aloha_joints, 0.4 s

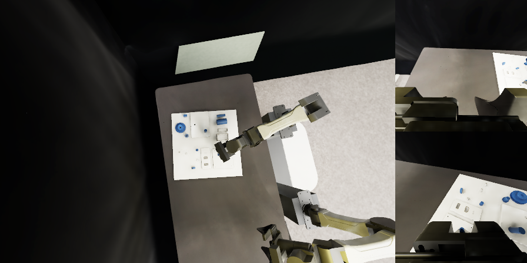R joints 14 95 56 -3 -3 1, 410 -137 67, 71 23 -67, 27 -96 -5, 9. L joints -1 71 72 -42 0 -1, 332 244 223, 74 -2 -67, -1 -100 2, 73. Camera 520 -124 1058, -2 -16 -99, -98 20 -1
[-0.012, 1.244, 1.248, -0.737, 0.007, -0.018, 0.98, 0.246, 1.663, 0.979, -0.045, -0.051, 0.019, 0.13]

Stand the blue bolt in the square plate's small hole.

[-0.012, 1.244, 1.248, -0.737, 0.007, -0.018, 0.98, 0.252, 1.667, 0.942, -0.014, -0.008, 0.004, 0.00]
